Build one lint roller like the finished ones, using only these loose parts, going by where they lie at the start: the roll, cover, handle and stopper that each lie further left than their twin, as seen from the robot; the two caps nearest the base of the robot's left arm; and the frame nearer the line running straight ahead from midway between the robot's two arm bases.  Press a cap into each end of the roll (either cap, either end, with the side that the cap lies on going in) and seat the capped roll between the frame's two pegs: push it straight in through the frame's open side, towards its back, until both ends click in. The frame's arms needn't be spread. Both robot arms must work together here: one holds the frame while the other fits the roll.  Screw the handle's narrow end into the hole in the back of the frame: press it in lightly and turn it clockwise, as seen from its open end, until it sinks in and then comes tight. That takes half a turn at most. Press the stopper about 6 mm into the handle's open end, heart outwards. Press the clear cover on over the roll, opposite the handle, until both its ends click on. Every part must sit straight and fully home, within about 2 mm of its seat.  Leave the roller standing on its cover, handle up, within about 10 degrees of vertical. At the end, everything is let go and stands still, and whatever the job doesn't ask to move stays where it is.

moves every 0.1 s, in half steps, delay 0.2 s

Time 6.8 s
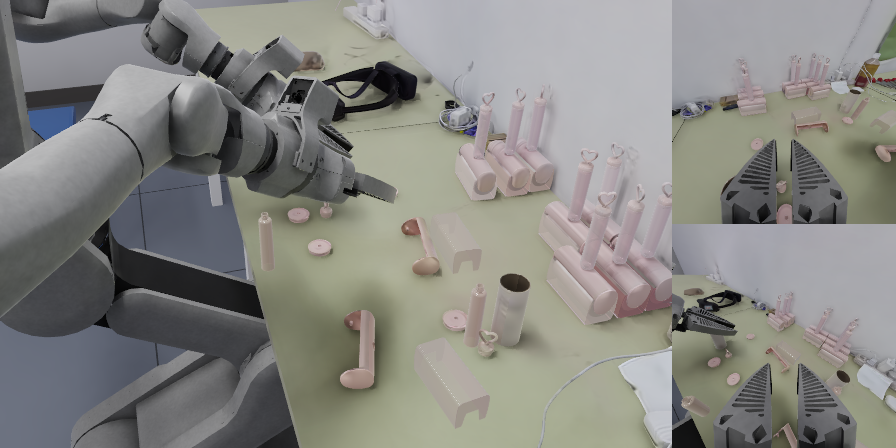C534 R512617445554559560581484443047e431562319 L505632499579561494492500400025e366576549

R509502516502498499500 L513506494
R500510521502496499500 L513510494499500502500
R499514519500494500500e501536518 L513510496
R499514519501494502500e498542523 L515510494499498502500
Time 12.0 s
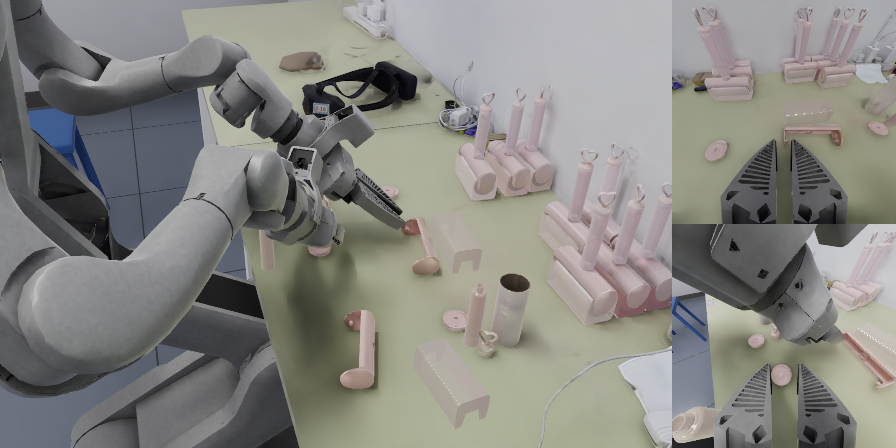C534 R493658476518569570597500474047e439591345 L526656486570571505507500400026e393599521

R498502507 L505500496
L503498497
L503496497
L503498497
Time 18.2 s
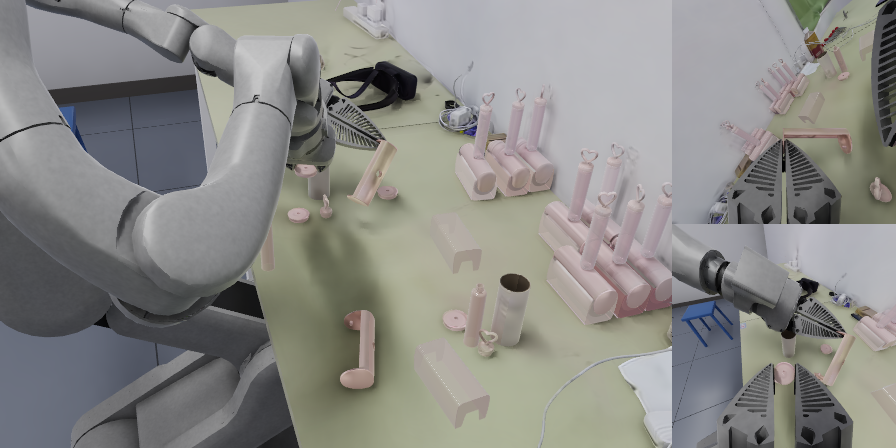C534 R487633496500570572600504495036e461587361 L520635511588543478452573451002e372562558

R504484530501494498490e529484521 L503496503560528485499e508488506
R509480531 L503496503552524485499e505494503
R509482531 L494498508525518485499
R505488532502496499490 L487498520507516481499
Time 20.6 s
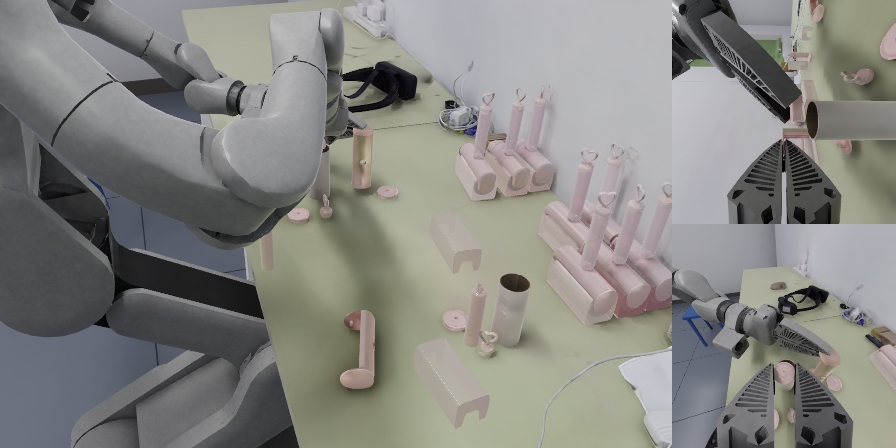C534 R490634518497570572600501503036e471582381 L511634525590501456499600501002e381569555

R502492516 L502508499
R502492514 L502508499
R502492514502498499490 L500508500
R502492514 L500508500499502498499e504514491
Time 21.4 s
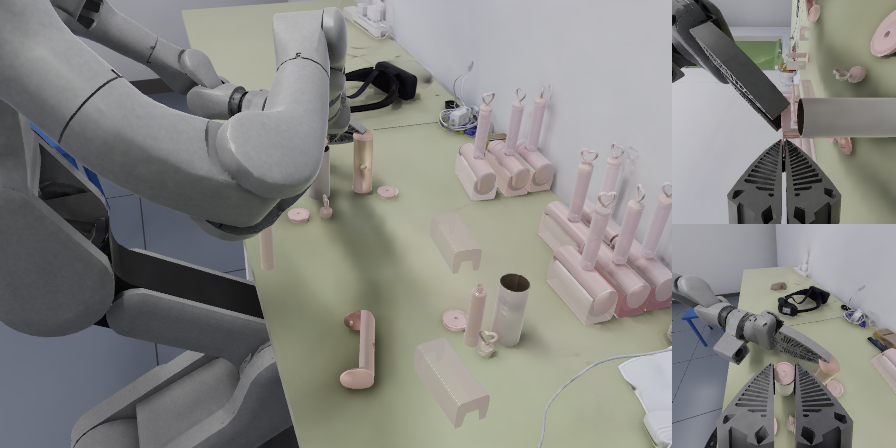C534 R491635521496570572600501504036e472582383 L511637526590501456500600500002e382572553

R502490514 L500506500
R501492510
R500492506
R502490506
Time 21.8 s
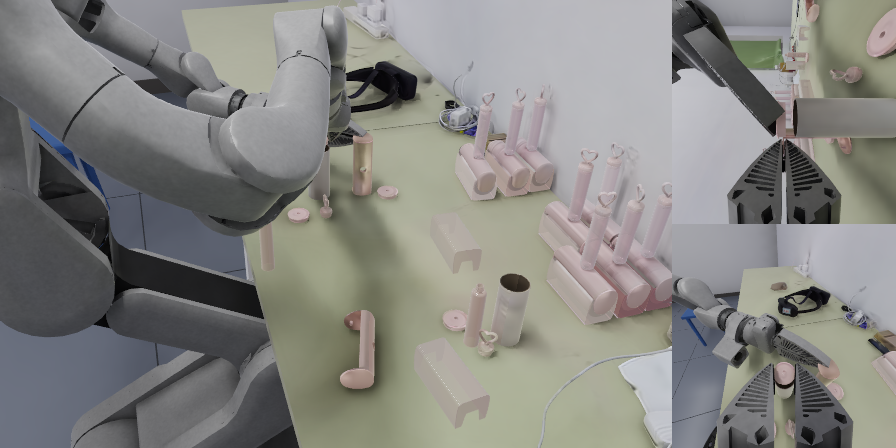C534 R491635523496570572600501504036e472582385 L511638526590500456500600500002e383573553

R502490506
R500490506
R499492504
R501494504
R501496502
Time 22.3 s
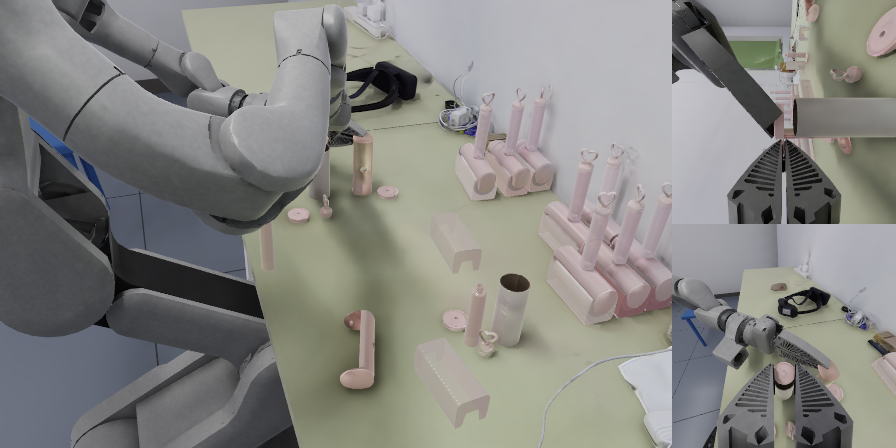C534 R491634523496569572600501504036e472581385 L511638526590500456500600500002e383573553

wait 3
R499504498
R498506494
R500510492
R499512490
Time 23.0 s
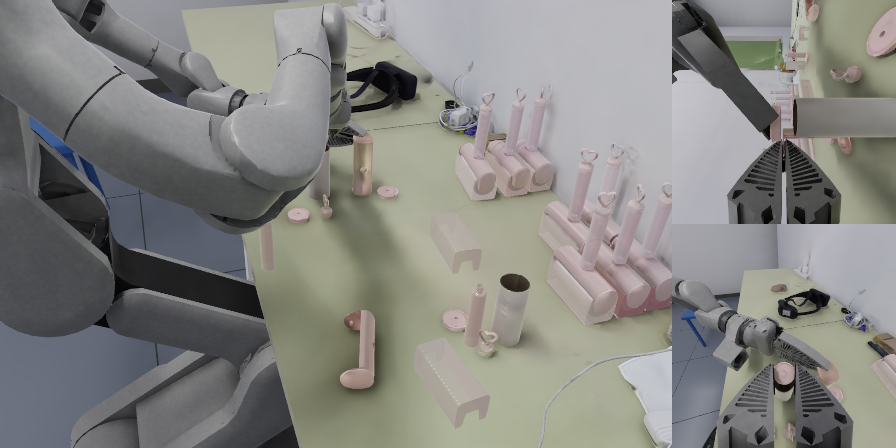C534 R491633523497569572600500505036e472581385 L511638526590500456500600500002e383573553

R498512492
R496514495
R497514497
R497516497
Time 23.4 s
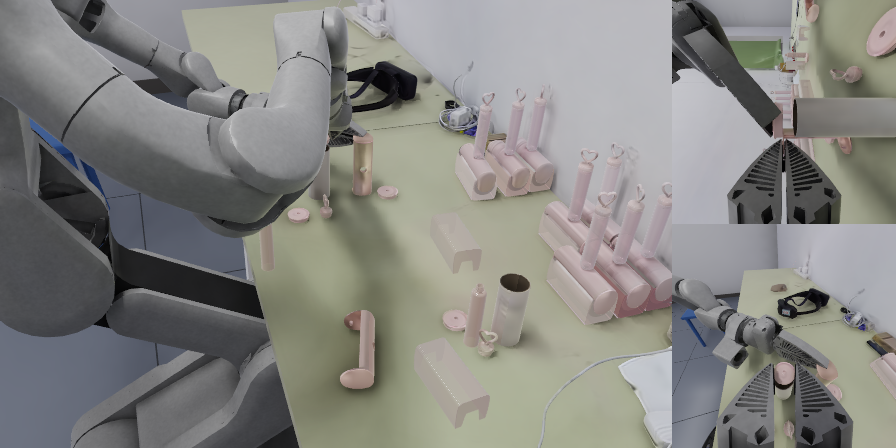C534 R491634523497569572600500505036e472581384 L511638526590500456500600500002e383573553

R499516496
R498516494
R499516496
R501518496
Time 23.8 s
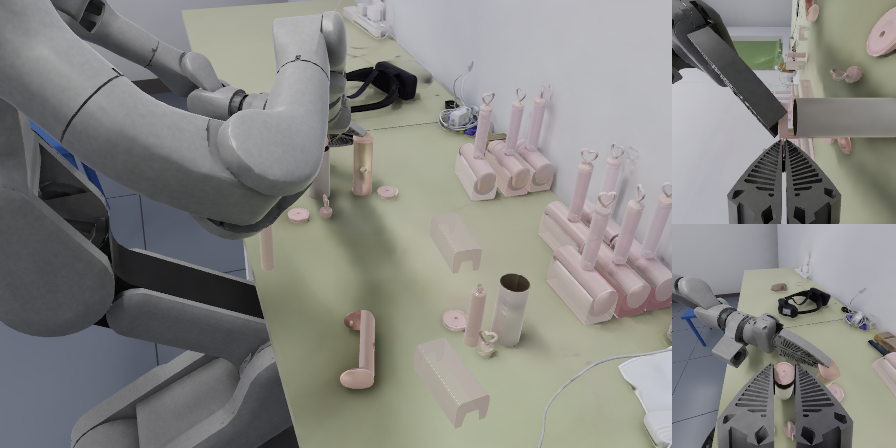C534 R491635523496569573600500505036e472582383 L511638526590500456500600500002e383573553

R500516494
R498516494
R498514494
R498512494
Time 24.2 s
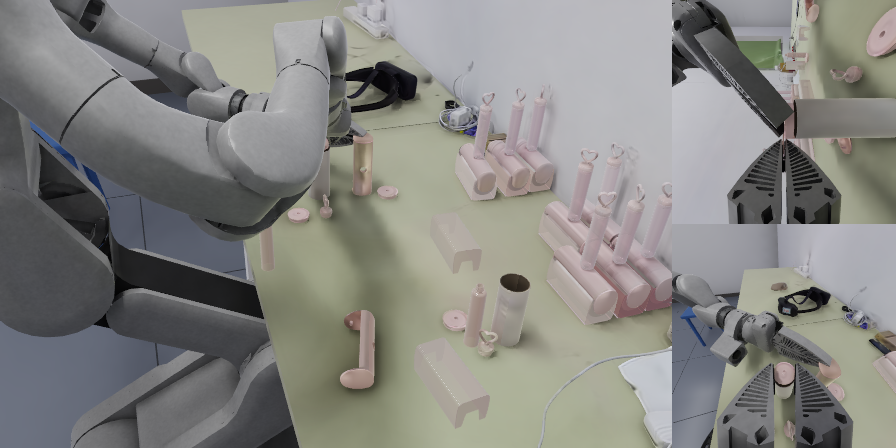C534 R491637523497569573600500505036e471582383 L511638526590500456500600500002e383573553

R499510496
R499510496
R499508496
R499508496
R499508496
R499506496
R499504498
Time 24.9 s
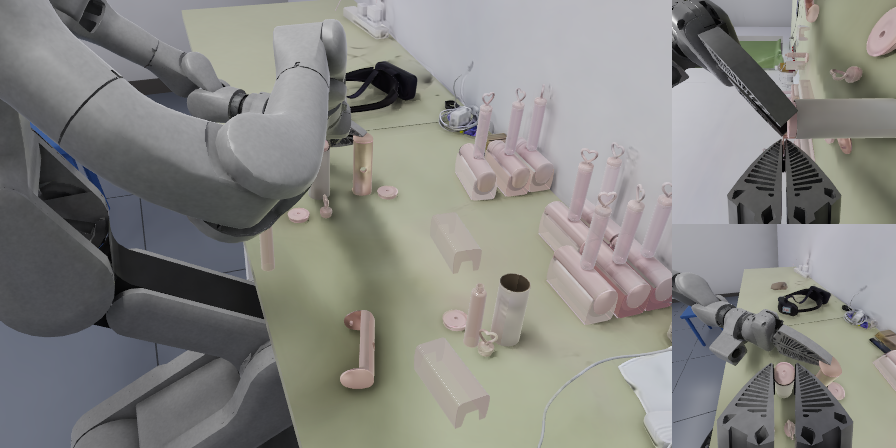C534 R491638522497569572600500505036e471582383 L511638526590500456500600500002e383573553

hold
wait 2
R500500500
R500500500500500500514
R500500500500500500507
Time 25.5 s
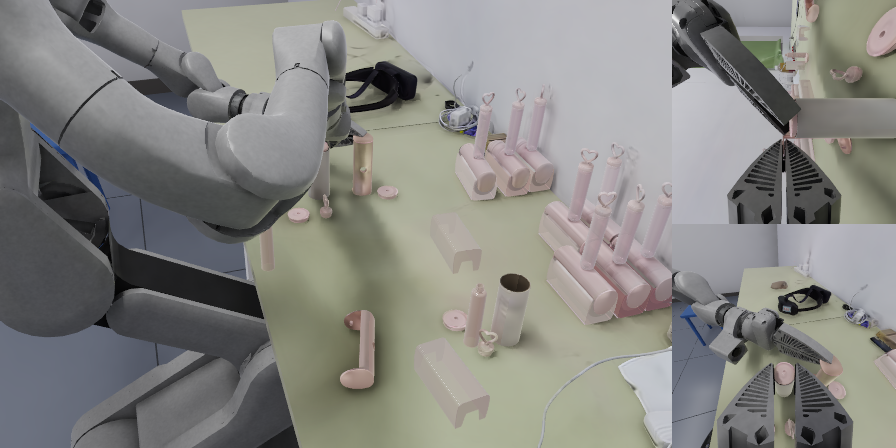C534 R491638522496569572600500505036e471583383 L511638526590500456500600500002e383573553

R500500500500500500506
hold
hold
hold
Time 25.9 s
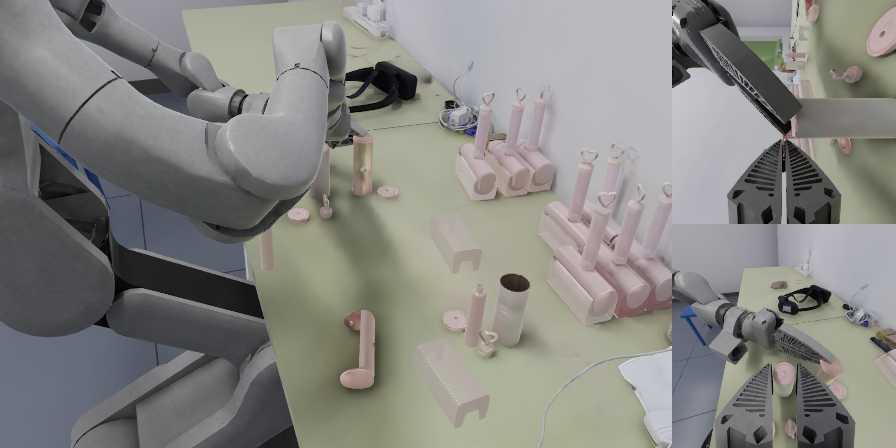C534 R491638522496569572600500505043e471582383 L511638526590500456500600500002e383573553

R500484500
R500470500
R503472503502500499473
R505484505502500499473
R505490505502500499488
R505490503
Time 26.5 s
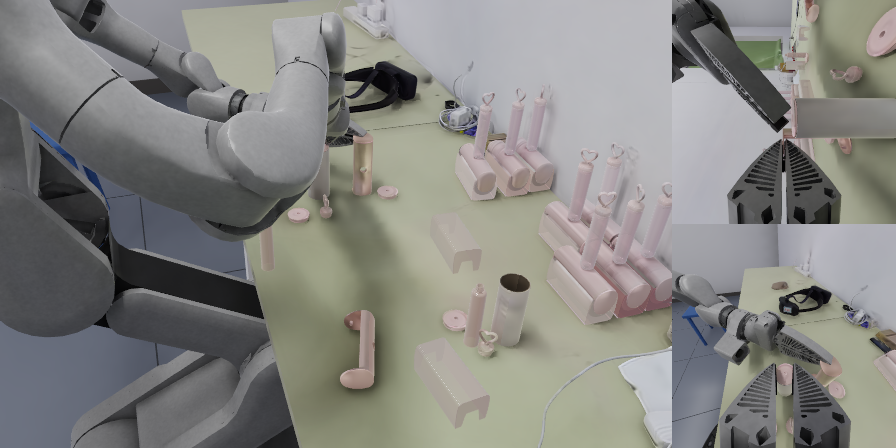C534 R490636522496569572600501505013e472582383 L511638526590500456500600500002e383573553

R503490503
R503490503
R503492503
R501498504
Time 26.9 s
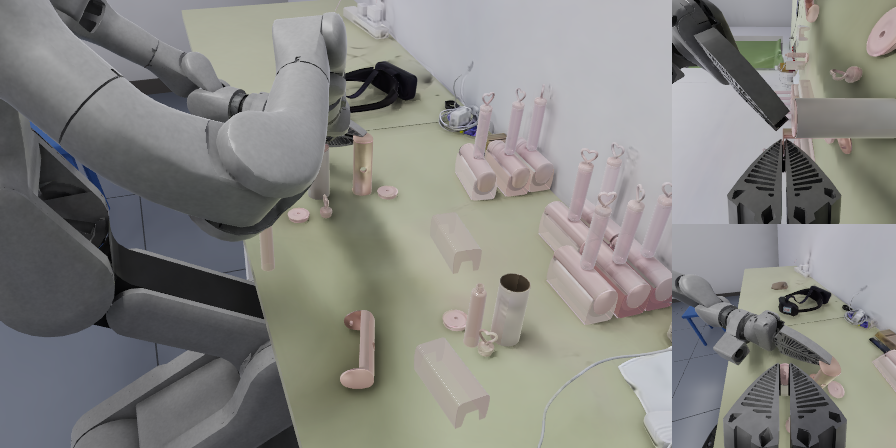C534 R490636522496569572600501505015e472582383 L511638526590500456500600500002e383573553

R501506502
R500510500
R499512498
R497514497
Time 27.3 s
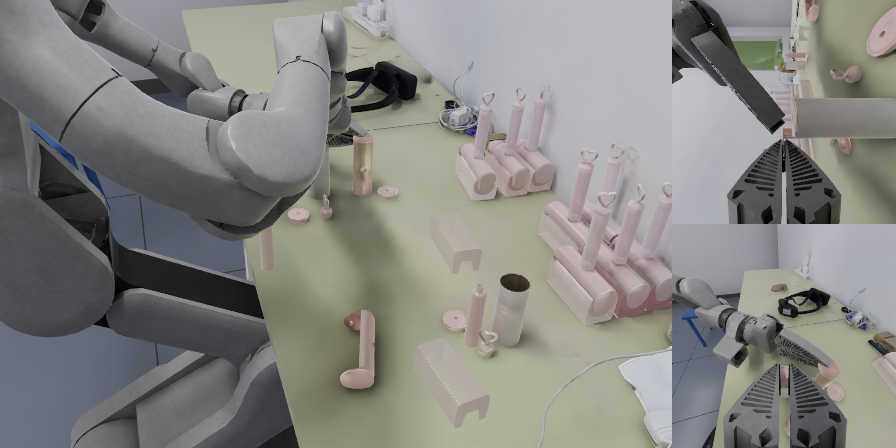C534 R491635522496568573600500505015e472582383 L511638526590500456500600500002e383573553

R498516494
R498518492496500501500
R498516492
R496514493
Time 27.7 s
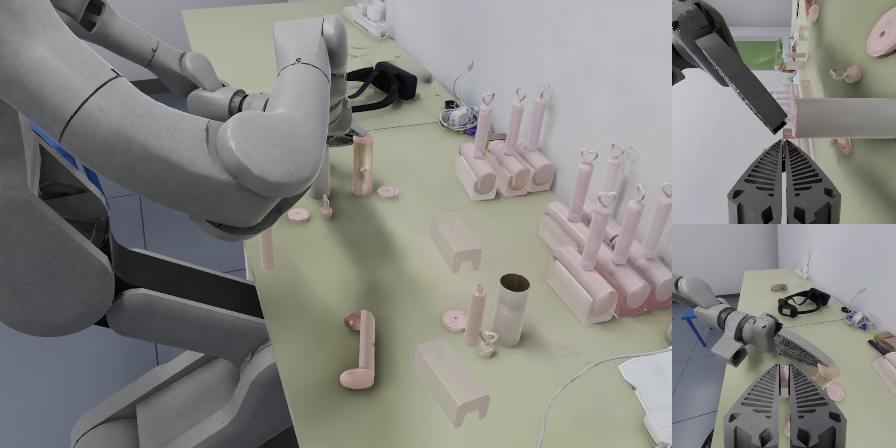C534 R491636522496569573600500505015e472582383 L511638526590500456500600500002e383573553

R495514495
R496516495
R496514495498502501500
R498516492
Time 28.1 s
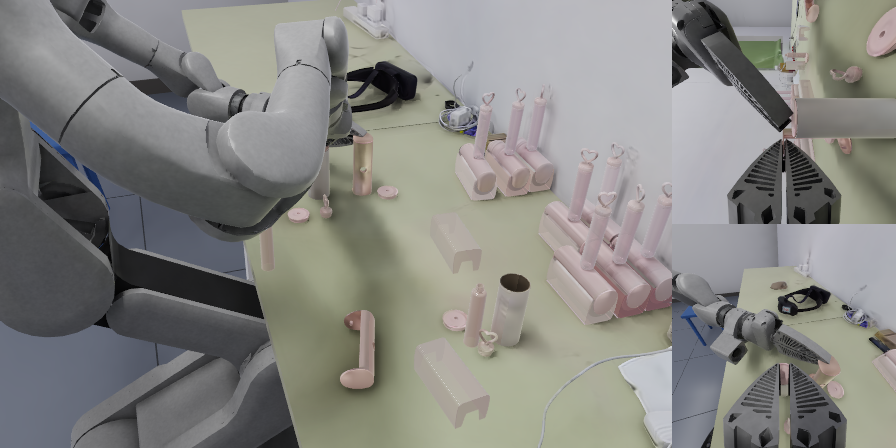C534 R491637522496569572600500505015e472582383 L511638526590500456500600500002e383573553

R497518490
R497520488496500501500
R497522488
R497520488
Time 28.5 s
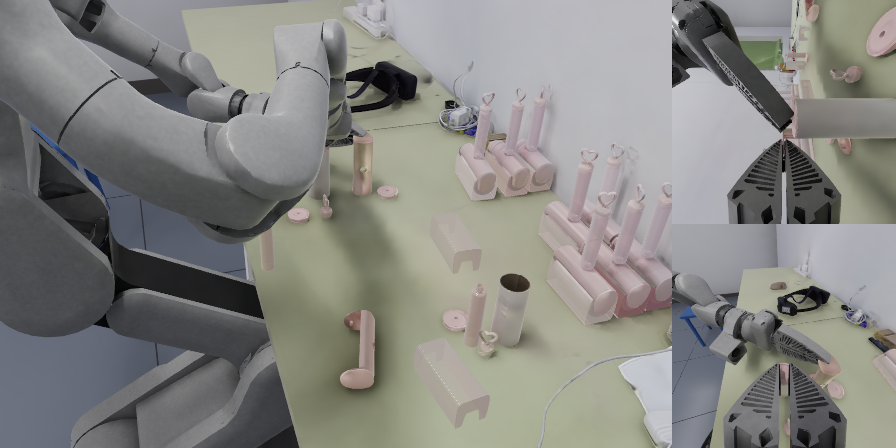C534 R491637522497569573600500504015e471582382 L511638526590500456500600500002e383573553

R497520488
R497520488
R497520488
R497520488
R497520488
R497520488
R497520488
R498510494
R500498500500500500500
L499500498500500500525
L499500498500500500525
R499504498 L500500500500500500519
R499504498
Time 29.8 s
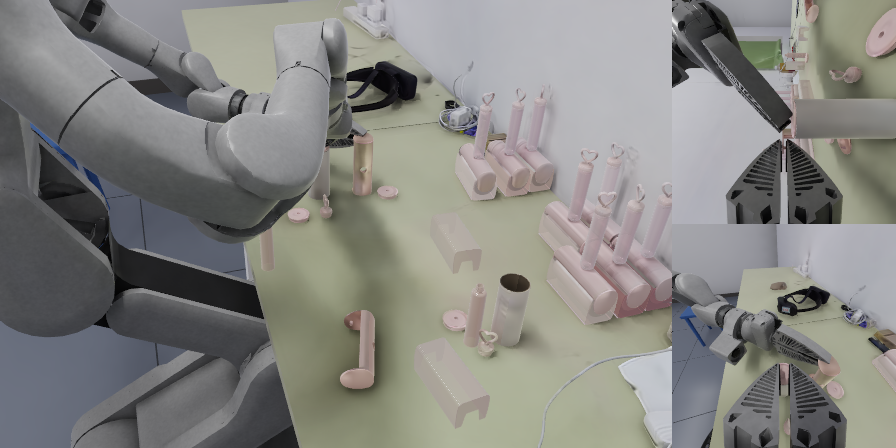C534 R491637522497569572600500504015e471582382 L511638526590500456500600500024e383573553

hold
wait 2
R499496498 L490498507
R499488498 L479500512
R500484500 L473498514
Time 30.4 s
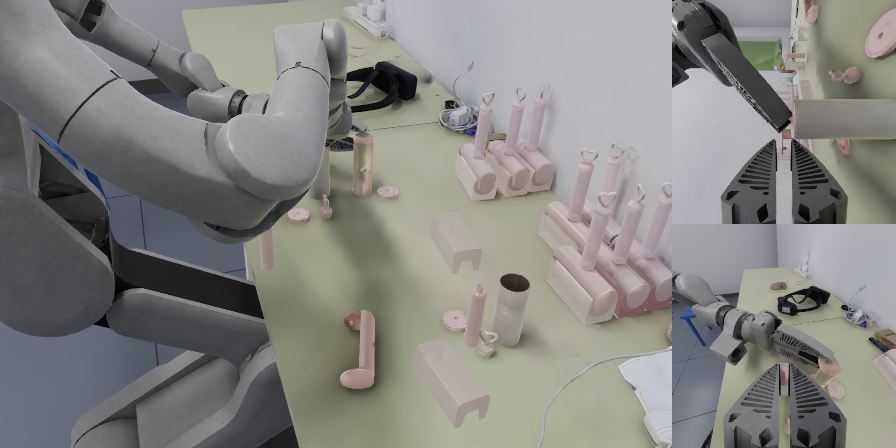C534 R491637522497569573600500504015e471582382 L511638526590501456500600501026e383573553

R501482502 L473498514
R502480501 L473498514
R499482498502502499534 L473500516493498506537
R496486495502504499534 L473502514486498510537
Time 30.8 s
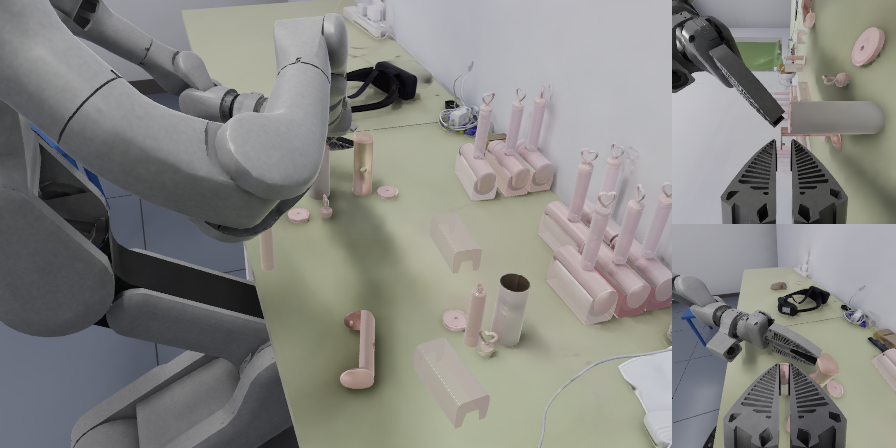C534 R491635521496569572600501504015e472582382 L505639528590501456500600501026e380572554

R493494491500502500519 L474508510485500513521e483500499
R489504484498504501500 L478512510482498516500e484504496
R490510480500506500500 L478518502476498519500
R484516482 L481514499478498517500
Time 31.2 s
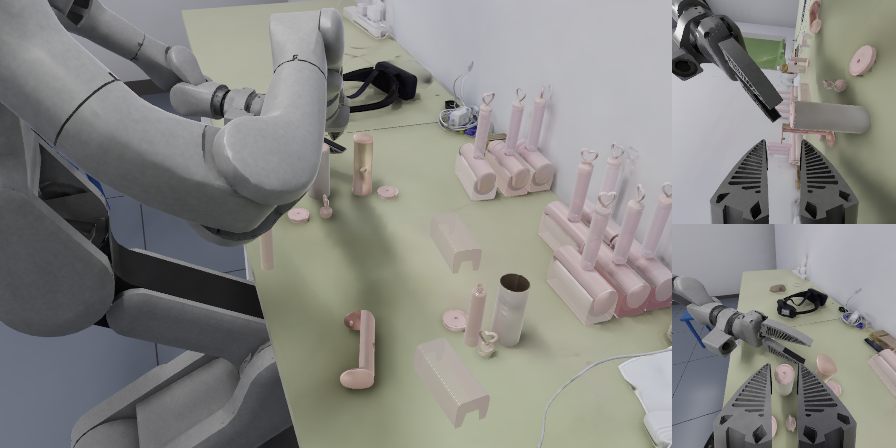C534 R491633520499569573600500502047e471583381 L501639531590503457492599490062e378571554

R484518480501504502500 L485510506480498516500
R488514481501506502500 L483512507478496517500
R486514481501506502500 L483512507480496516500
R486516481500506500500 L482514503480498516500
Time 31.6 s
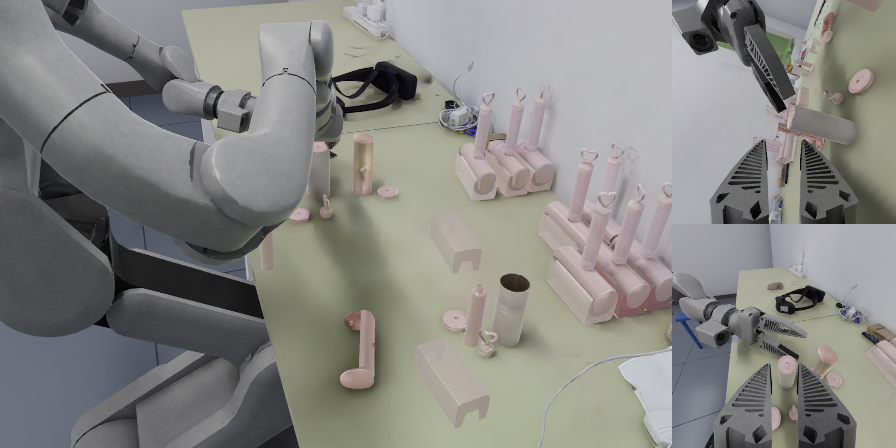C534 R489636516501568573600501498047e468585377 L498641531590507458480595474062e376571554

R486518479500506500500 L482514503476496517500
R484518480501506502500 L484510502480496516500
R486516479501506502500 L481512499480498516500
R486516479501506502500 L483512499475498515500
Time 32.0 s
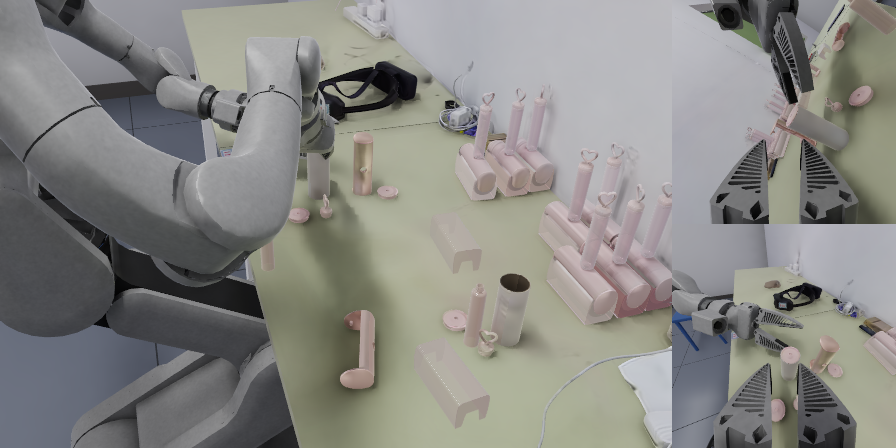C534 R487639512504568573600501494047e464588373 L495644532591511459471587459062e375571554

R486514481 L485510500477498515500
R486516481502506501500 L489506499479498514500
R488516481502508499500 L487506498477498515500
R487516483500506500500 L486506496479498512500
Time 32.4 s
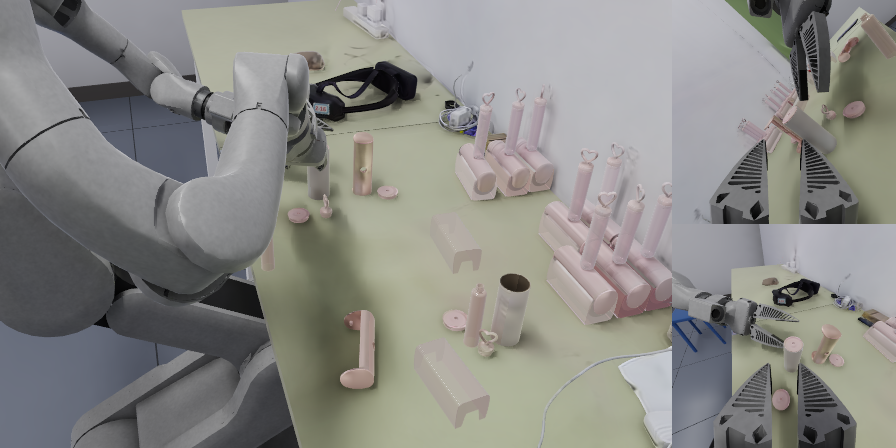C534 R485642508507568573599501490047e459590369 L492646532590514459463575445062e375571554

R487516485501506502500 L486508494477498513500
R491518484501510502500 L486508494473496516500
R490516488499508502500 L490506495479498512500
R490516493499508502500 L490506495481500512500
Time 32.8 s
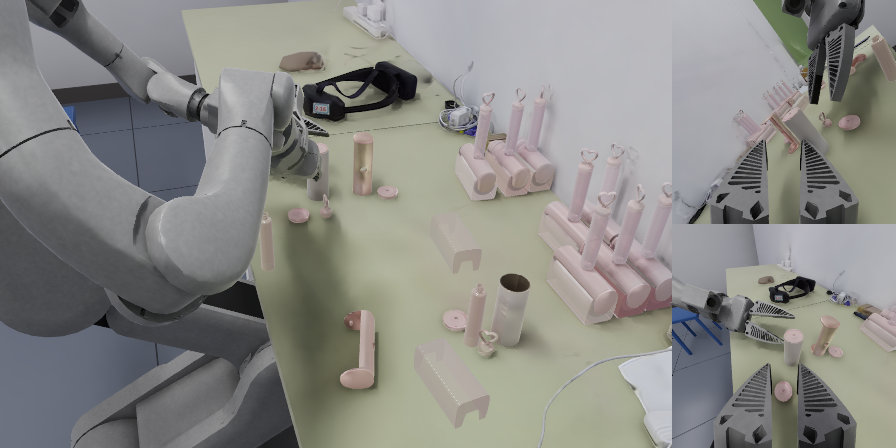C534 R483646504511568572599501484047e455592365 L490647530589516458458560432062e375571554

R494516493498510501500 L491504492477498513500
R488516495498508501500 L493500491478498510500
R489514497496508501500 L493504491480500510500
R494514500497510503500 L493506491480500510500
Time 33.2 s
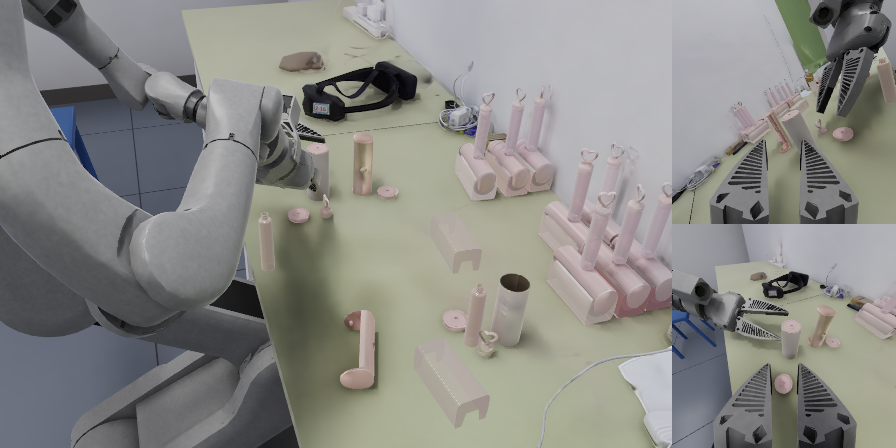C534 R483649502515569571598501478047e451595365 L488649529589517457454545423062e375571554

R494514502499510502500 L495500491482500509500
R496514501498508501500 L497500490484500509500
R496512501496508501500 L496502495486500508500e491504496
R497510503496508501500 L496504495487500506500e490506495
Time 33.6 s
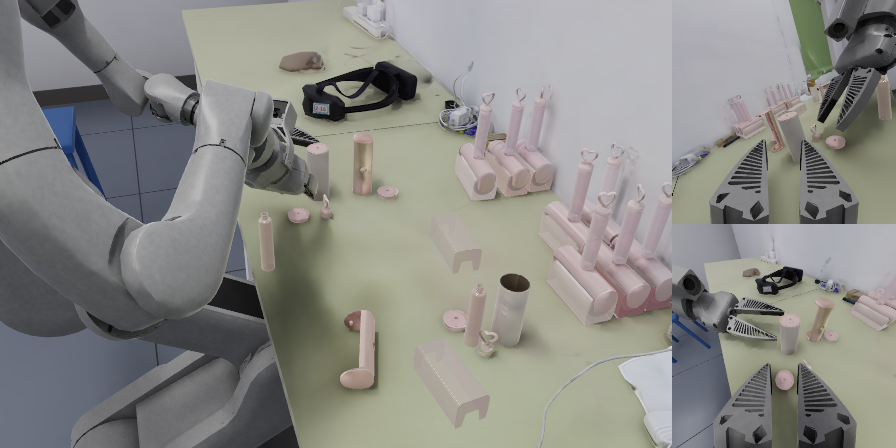C534 R482652502519571568596501472047e447597367 L486649527587517454451530418062e374572554

R495510504499506502500e495504510 L491508492488498508500
R497510503499506502500e497502505 L494508493488498508500
R501508502498506501500 L495504495490500507500
R501504504498506501500 L495504495489500505500
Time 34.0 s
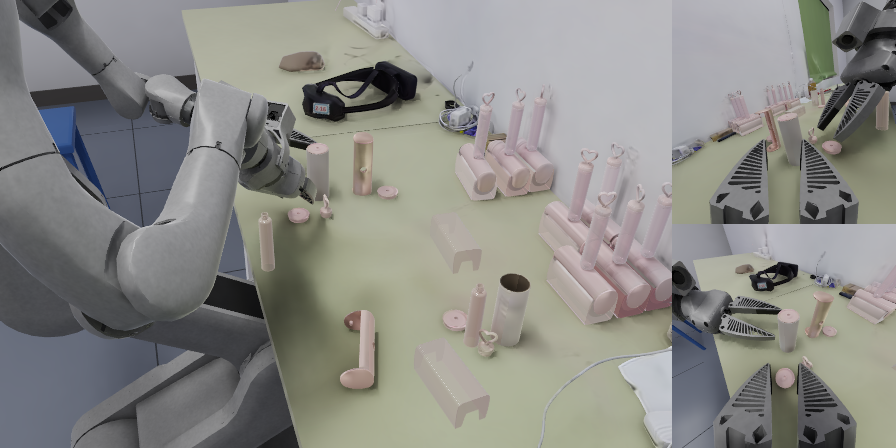C534 R482655501522572565594501466047e445599369 L486650526587517453451521416062e373572553

R495506504 L497504497493500504500
R496508501498504501500 L497506497493500504500
R498508501 L497504497491498505500
R497508503498504501500e499502504 L497502497491498507500
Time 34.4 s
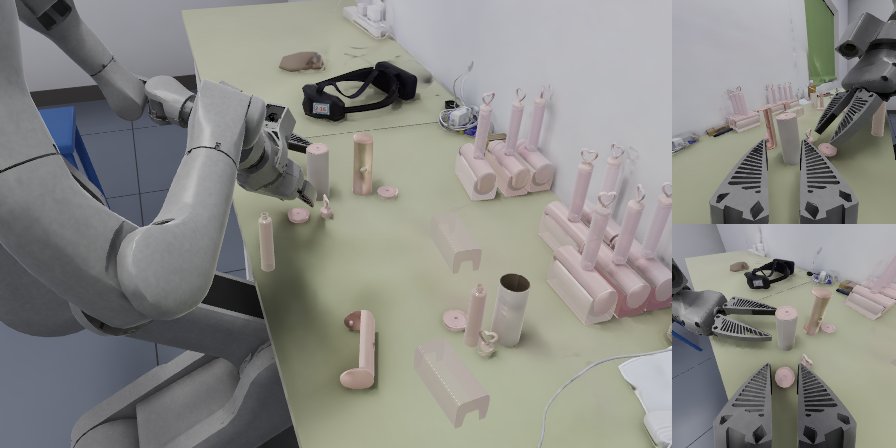C534 R483656502525573564593501463047e444600371 L485650525586517452450515415062e373572553

R501508502498506501500 L495504495491500507500
R499504504500506500500 L495504497491500507500
R499504504500506500500 L495504495489500505500
R497508503498506501500 L495504495489500505500
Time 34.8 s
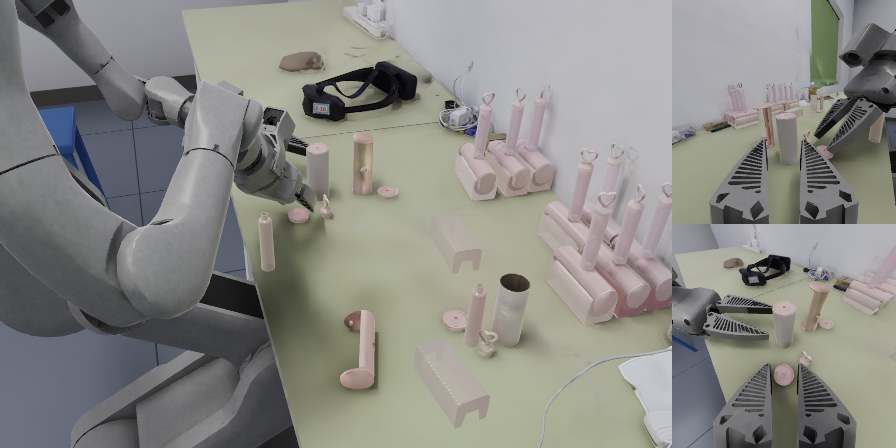C534 R483657502527574562592500460047e443601372 L484651524586517452450507414062e373571553

R497506503 L497506497491500505500
R495504504e505498503 L499504498
hold
hold
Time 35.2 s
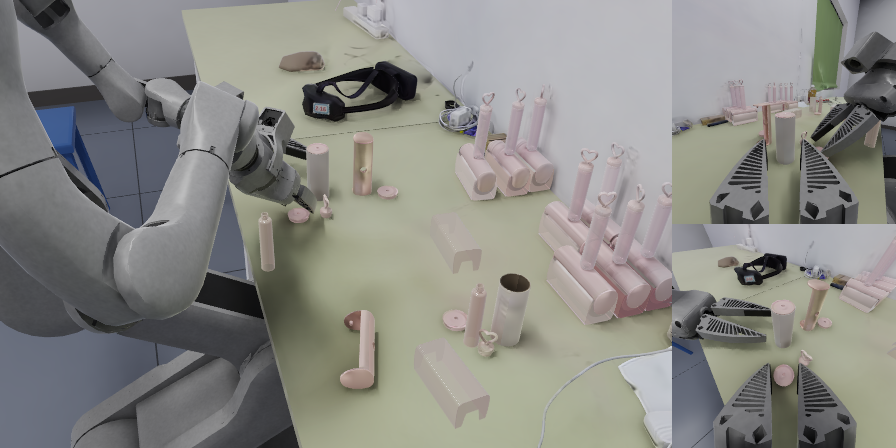C534 R483659502528574560590500457047e441601374 L483651523585517450449501414062e373572553

R504496501
hold
hold
hold
